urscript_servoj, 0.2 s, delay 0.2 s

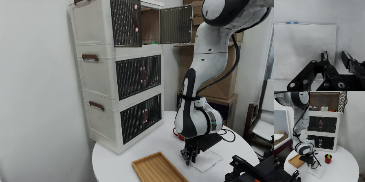R joints -2 63 2 -121 14 184 -20, 463 -15 17, 1 0 -100, -8 100 0, 37. Camera 14 494 589, 85 -44 -29, -47 -88 -6
servoj([-0.0311, 1.1016, 0.0266, -2.1063, 0.2525, 3.2031, -0.3538])
rq_move(147)

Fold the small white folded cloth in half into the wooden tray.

servoj([-0.0292, 1.1110, 0.0243, -2.0938, 0.2504, 3.1959, -0.3586])
rq_move(255)
